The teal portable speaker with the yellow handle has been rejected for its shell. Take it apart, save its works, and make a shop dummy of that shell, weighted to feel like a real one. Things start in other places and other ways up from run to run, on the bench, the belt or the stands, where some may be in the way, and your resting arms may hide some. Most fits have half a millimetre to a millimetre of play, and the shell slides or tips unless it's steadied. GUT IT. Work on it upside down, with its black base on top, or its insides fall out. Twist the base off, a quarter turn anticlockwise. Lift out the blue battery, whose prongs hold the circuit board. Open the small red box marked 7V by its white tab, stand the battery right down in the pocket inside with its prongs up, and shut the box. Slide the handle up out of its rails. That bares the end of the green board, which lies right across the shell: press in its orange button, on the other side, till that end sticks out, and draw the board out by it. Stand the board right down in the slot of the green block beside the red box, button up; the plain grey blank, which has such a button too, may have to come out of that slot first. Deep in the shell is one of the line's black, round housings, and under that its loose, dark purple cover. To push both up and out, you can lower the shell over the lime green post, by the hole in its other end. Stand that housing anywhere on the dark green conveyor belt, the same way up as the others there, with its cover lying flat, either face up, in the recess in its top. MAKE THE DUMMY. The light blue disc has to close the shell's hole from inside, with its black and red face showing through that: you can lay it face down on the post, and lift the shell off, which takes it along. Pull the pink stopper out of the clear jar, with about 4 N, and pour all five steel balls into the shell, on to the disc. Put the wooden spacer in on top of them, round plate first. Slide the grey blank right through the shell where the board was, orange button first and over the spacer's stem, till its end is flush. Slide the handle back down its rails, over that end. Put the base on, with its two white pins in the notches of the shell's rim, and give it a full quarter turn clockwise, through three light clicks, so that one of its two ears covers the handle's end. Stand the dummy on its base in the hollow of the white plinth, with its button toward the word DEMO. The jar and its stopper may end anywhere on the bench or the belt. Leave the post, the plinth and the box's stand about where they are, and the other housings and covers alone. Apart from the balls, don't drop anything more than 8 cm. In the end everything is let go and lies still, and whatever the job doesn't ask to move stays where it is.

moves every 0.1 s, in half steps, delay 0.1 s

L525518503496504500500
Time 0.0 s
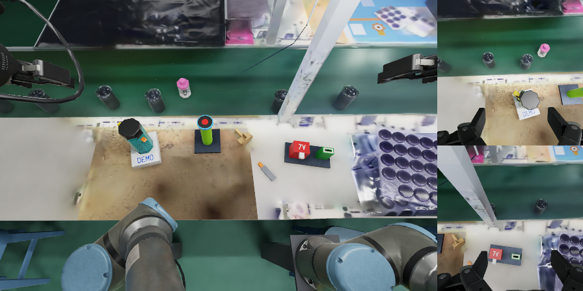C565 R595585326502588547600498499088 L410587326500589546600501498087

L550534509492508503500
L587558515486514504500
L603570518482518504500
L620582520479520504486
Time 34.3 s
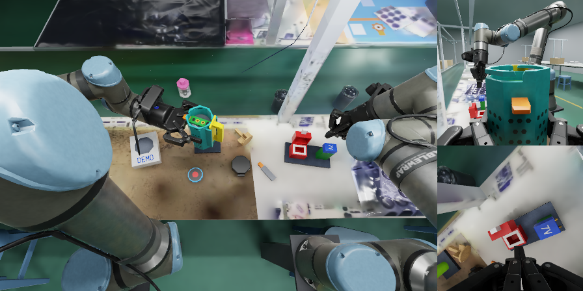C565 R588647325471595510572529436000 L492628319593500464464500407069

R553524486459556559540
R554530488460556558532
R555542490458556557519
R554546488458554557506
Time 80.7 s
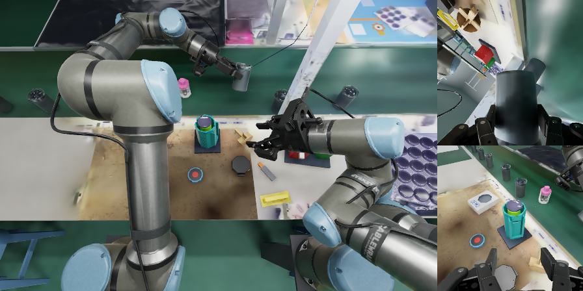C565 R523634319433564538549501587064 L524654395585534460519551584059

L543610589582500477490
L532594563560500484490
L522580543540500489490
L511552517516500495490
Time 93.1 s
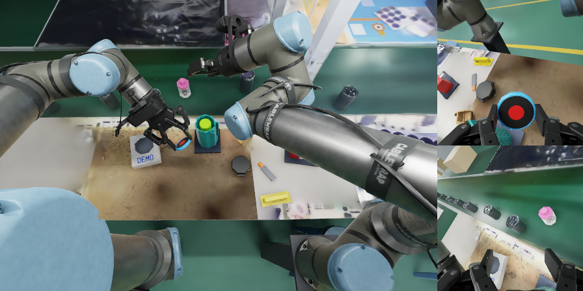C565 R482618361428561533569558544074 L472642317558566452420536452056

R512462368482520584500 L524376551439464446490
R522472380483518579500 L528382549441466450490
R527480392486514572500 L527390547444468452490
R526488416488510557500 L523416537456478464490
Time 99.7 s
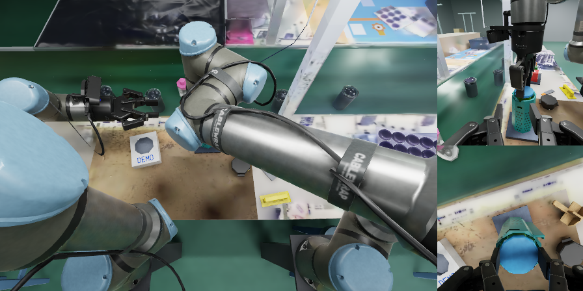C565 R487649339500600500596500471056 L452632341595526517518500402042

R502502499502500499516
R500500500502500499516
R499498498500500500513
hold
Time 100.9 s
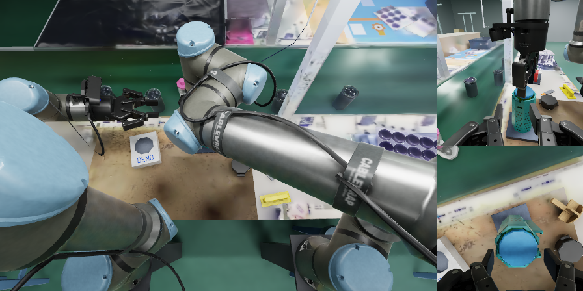C565 R487647337500600501596500471072 L452632341595526517518500402042

R450470557520536521500
R438474586527550528500
R425482622535562534500
R424488632535566537500
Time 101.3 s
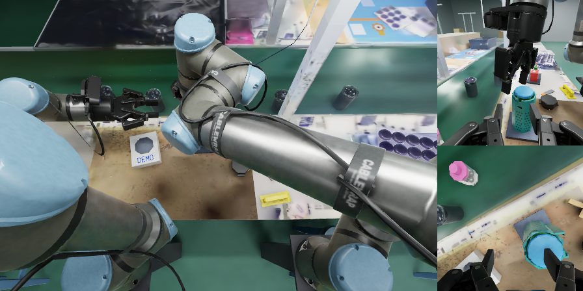C565 R477641348488598516585518450072 L452632341595526517518500402042

R428502641530566540500
R430508642525564544500
R442528642511558548500
R448540640499554552500
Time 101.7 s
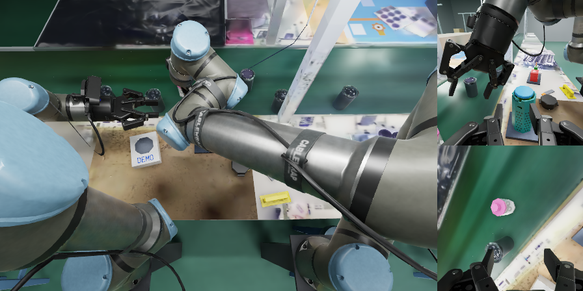C565 R464642373475588541550548428072 L452632341595526517518500402042

R470566629480540555500
R481584618466530556500
R507608595445510555500
R519620580433498555500
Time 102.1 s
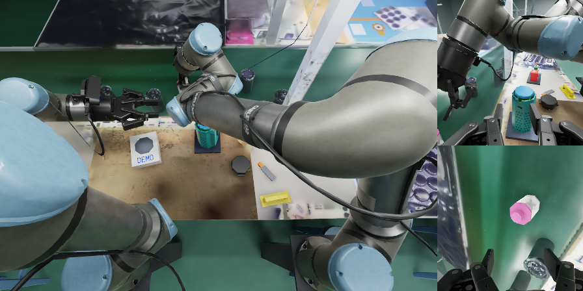C565 R458651394459582540516550415072 L452632341595526517518500402042

R536620555432484549500
R538612538436478544500
R536588520450476533500
R530568514462480526500
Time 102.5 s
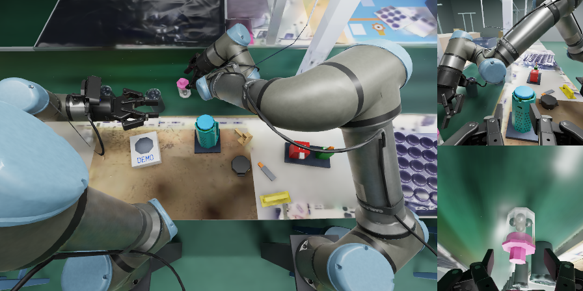C565 R463674405430572499513511401072 L452632341595526517518500402042

R518536506482488513500
R509518504491496505500
R501504502
hold
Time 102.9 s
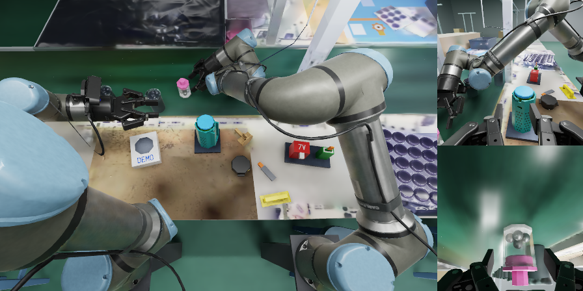C565 R466680407425564485519500402072 L452632341595526517518500402042

hold
R503504501
hold
hold
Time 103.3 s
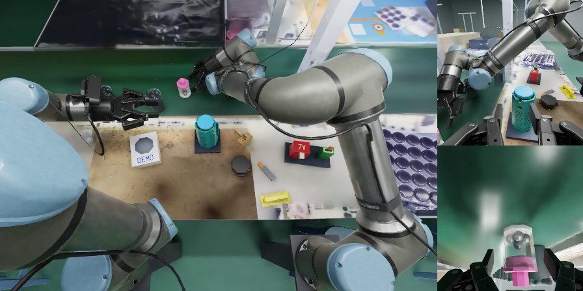C565 R466680407425564485519500402072 L452632341595526517518500402042

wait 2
R480514494500498500500
R458530486
R446538484502496499500
R451536486
R471520495
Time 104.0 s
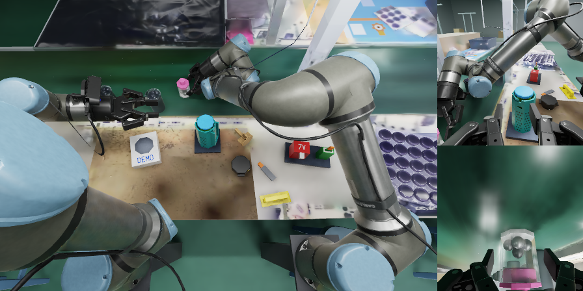C565 R460685405425565484520500402072 L452632341595526517518500402042

R486508497
R497498499501500502460
R499500498500500500460
R499500498498500501460
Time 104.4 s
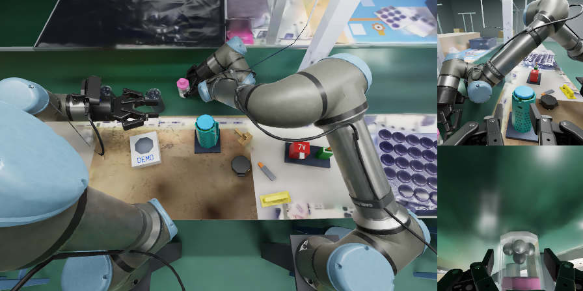C565 R457687404425565484521500402064 L452632341595526517518500402042

R500500500498500501460
R500500500500500500460
R500500500500500500460
R500500500500500500460
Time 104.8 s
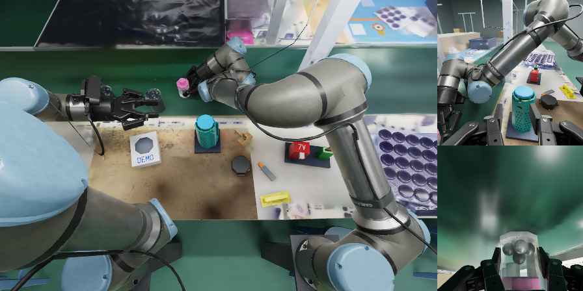C565 R457687404425564484521500402053 L452632341595526517518500402042

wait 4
R501476494501500497490
R501452490501498494490
R504414465503494479490
R504394441505490466490
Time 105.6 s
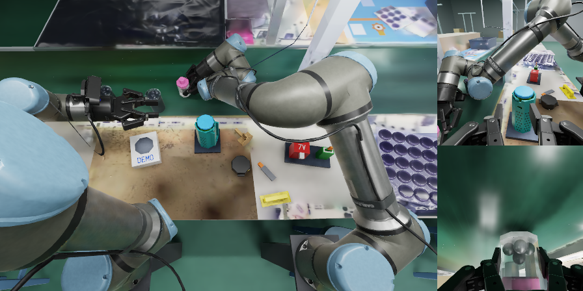C565 R458683403428567483521499402053 L452632341595526517518500402042

R507380413507486451490
R509380405508482448490
R510388388508486453490
R512402379507492463490
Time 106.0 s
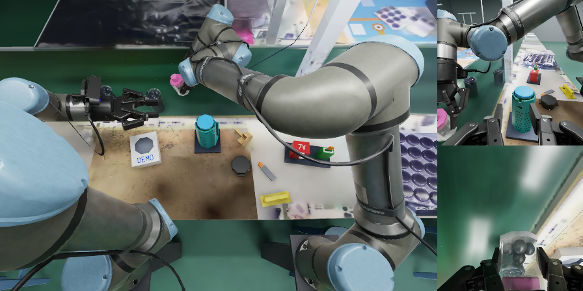C565 R460663387452586481529495405053 L452632341595526517518500402042

R510428364508502479490
R510446357507508493490
R509474355505514509490
R507486364504518518490
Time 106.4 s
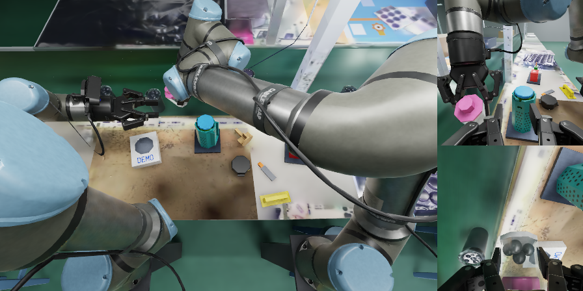C565 R462652362463592485527495404053 L452632341595526517518500402042

R506498395504516521490
R504500420504514518490
R500498462504508510490
R498496482
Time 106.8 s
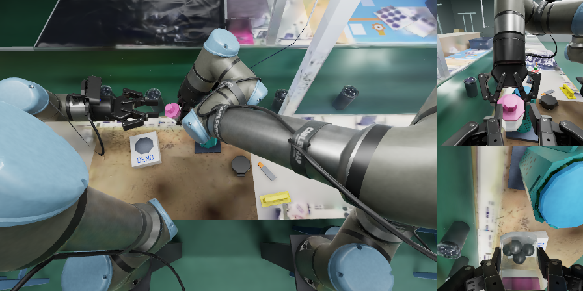C565 R463652344452587491518500402053 L452632341595526517518500402042

R498494501
R498494501
R498494501
R498494501
R498494501
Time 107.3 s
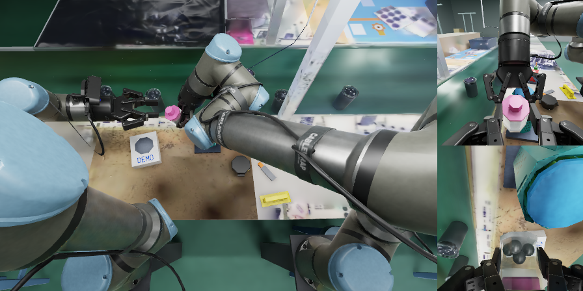C565 R463652343451587492517500401053 L452632341595526517518500402042

R498496501
hold
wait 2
L523506502
L544512506502502499500
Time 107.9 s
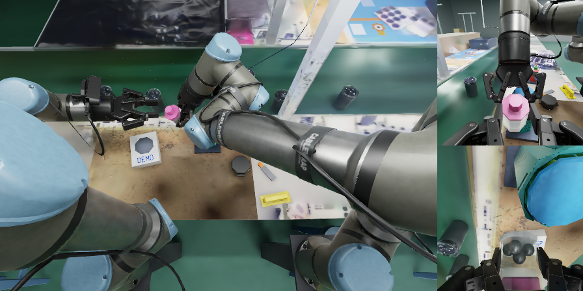C565 R463651343451587492517500401053 L452632341595526517518500402042

L556516507
L549514507
L528510504
L511504503
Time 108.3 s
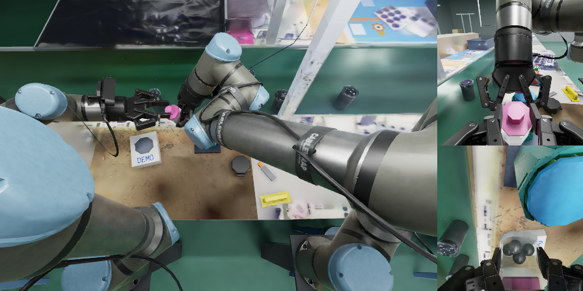C565 R463651343451587492517500401053 L461634342595526516517500401042

L500500500500500500460
L498500501500500500460
L500500500500500500460
L500500500500500500475
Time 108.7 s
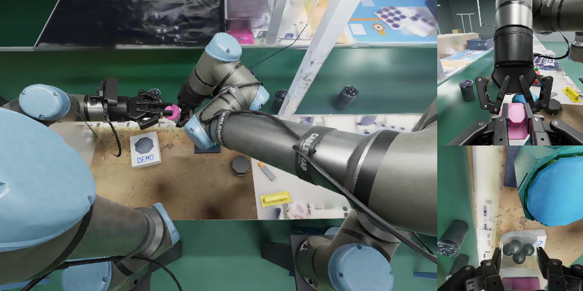C565 R463651343451587492517500401053 L462634343595526516517500401025

L500502500500500500476
L500502500500500500476
L494490499
L492478498
L489468497
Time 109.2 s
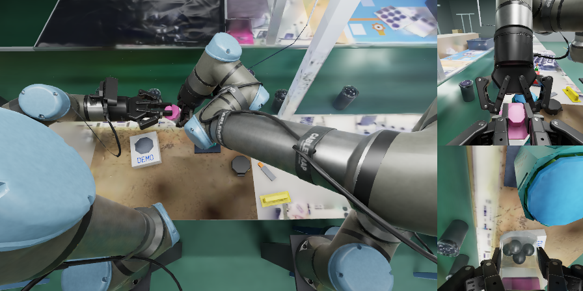C565 R463651343451587492517500401053 L462634342595525516517500401025

L487468498
L474470495499502503490
L459470495500506507490
L431492491500514514490
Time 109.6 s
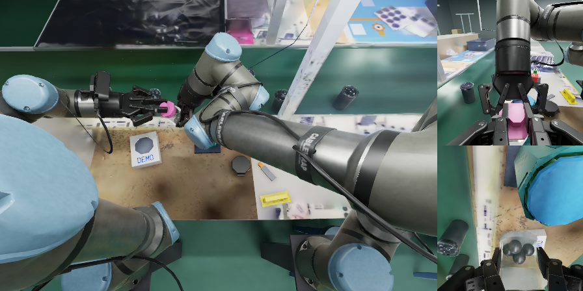C565 R463651343451587492517501401053 L458628342595526515516500401024

L413512488501518521490
L422546487499520522490
L443562488502520522490
L484592489499522522490
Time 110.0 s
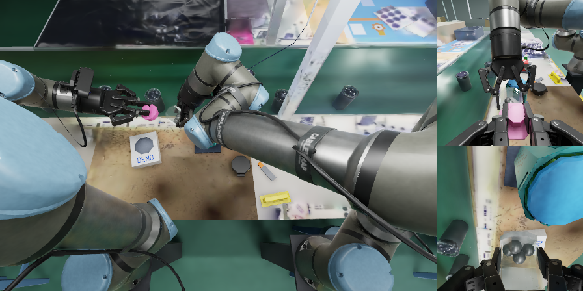C565 R463651343451587492517501401053 L445632339592538505504501400024

L509610488499522522490
R503488501504480502490 L542626488498520520490
R504478500508462502490 L552628489499516517490
R509462499515438502490 L557624490500514514490
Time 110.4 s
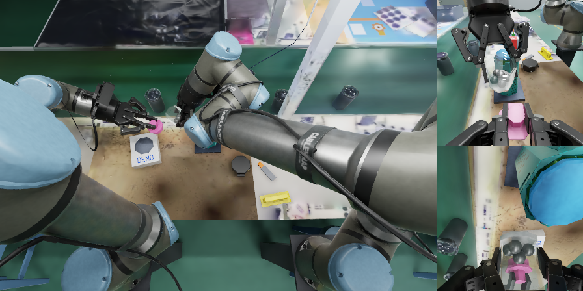C565 R463650343451587490524502403053 L447652337586550493491501400024

R512458497518430503490 L553620491498514513490
R520450497522418505490 L538598493501510509490
R523448495522414505490 L525578494500506507490
R529448494525412506490 L509548499
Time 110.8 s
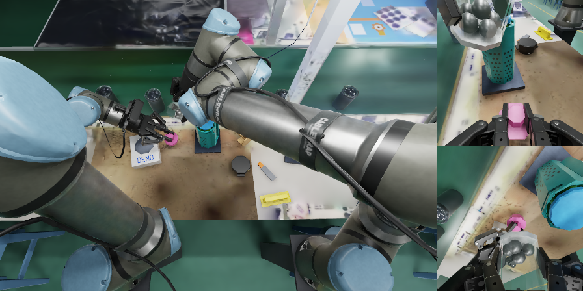C565 R466642342457588479564513424053 L456672336581556486483500401024

R531448493525412506490 L504532500
R536450490524412504490 L500514500
R539448487524410504490 L502506499
R544450484524412504490 L500500500500500500518
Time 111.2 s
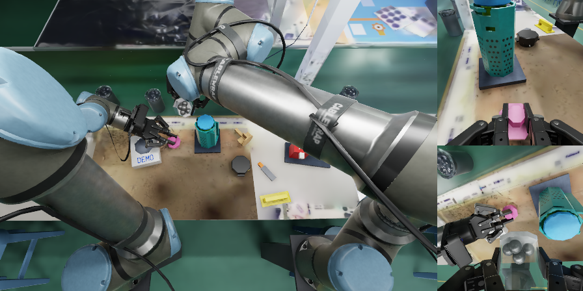C565 R471634341467590471591522466053 L456678336581557486483500402024

R546452483524412504490 L500500500500500500518
R551454483524412504490 L500500500500500500518
R552454482524410504490 L500500500500500500509
R558456480522410505490
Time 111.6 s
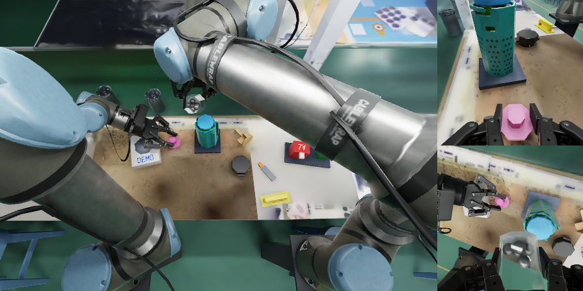C565 R481625338484594471592525531053 L456678336581557486483500402042

R559456478524410504490
R565458476524412504490
R568460472524412504490
R574462471522412505490
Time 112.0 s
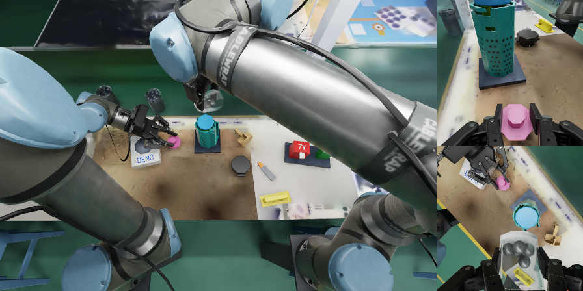C565 R493617334496598480559519579053 L456678336581557486483500402042

R575462470522412505490
R574466471521420503490
R566470473521428503490
R555476478515442502490
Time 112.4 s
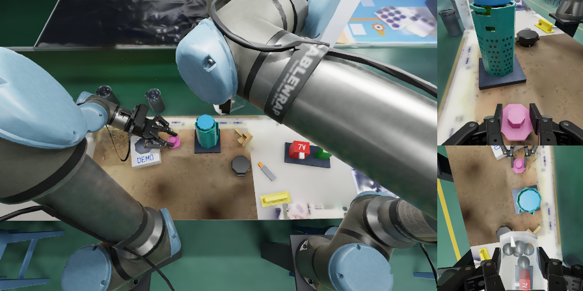C565 R506610329500600493509507599053 L456678336581557486483500402042

R547480480513450502490
R526490489506472501490
R512498493503488501490
R500500500
